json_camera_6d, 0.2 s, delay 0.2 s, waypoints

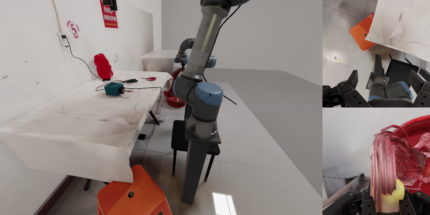R 380 -647 2193, 7 60 80, -28 78 -56, 31. L -141 -280 355, 1 86 52, -15 -51 85, 86. Camera 1159, 0 -86 -52
{"right": {"position": [0.380, -0.647, 2.193], "rotation": [0.957, 0.184, -0.224, -0.280, 0.782, -0.557], "gripper": 0.031}, "left": {"position": [-0.141, -0.280, 0.355], "rotation": [-0.988, 0.085, -0.128, -0.154, -0.510, 0.846], "gripper": 0.086}}

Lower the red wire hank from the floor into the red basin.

{"right": {"position": [0.383, -0.656, 2.198], "rotation": [0.956, 0.185, -0.228, -0.283, 0.783, -0.554], "gripper": 0.000}, "left": {"position": [-0.141, -0.280, 0.357], "rotation": [-0.988, 0.089, -0.128, -0.155, -0.512, 0.845], "gripper": 0.087}}
